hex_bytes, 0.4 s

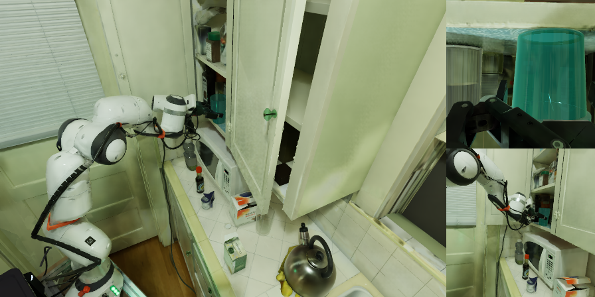R -17 588 1124, 85 34 41, -43 0 90, 88. Camera 1006, 0 59 81, 100 -1 0

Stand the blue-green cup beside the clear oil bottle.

8008108047F18017F7745
